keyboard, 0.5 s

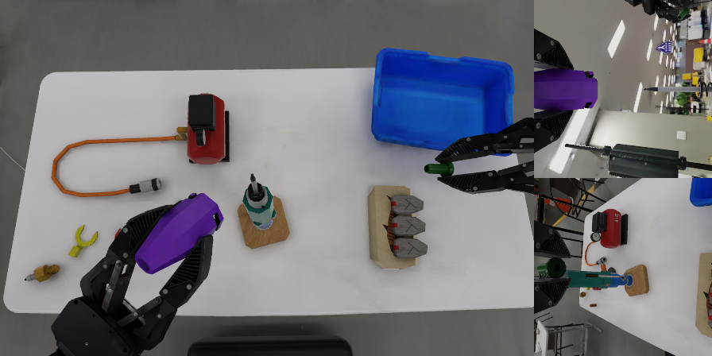R 249 491 149, -75 66 4, 1 7 -100, 23. L -86 366 50, 61 -26 75, -77 0 63, 44. Camera 849, -1 96 27, 100 1 0

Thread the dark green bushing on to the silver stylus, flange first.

R> a94 r60 s8 k1 q4 j26 x12 L> x11
